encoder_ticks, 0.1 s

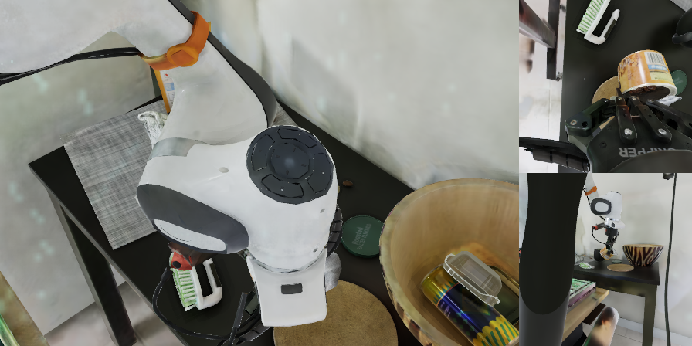R joints -38 -1 11 -153 33 153 23, 387 -171 115, 17 20 -97, 97 15 20, 6. Camera 117 -448 745, 45 53 -72, 76 -65 0
1616,2031,2172,302,2423,3787,2313,6

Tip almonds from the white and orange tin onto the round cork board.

1566,2165,2116,427,2529,3632,2151,0
